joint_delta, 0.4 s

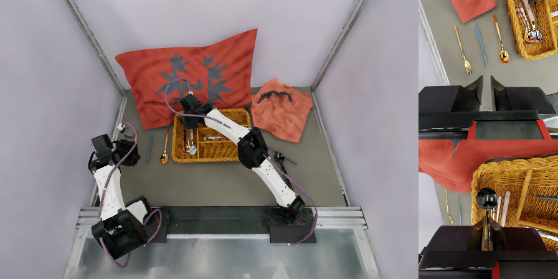R joints 46 147 137 -42 2 45, 425 157 83, 45 43 -78, 10 -89 -44, 7. L joints 27 54 41 -41 28 33, 235 355 137, 68 -18 -71, -25 -97 1, 18. Camera -165 -2 963, 50 4 -86, 0 -100 -4

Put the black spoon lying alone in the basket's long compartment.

R504514470525512509493 L500500500500500500499
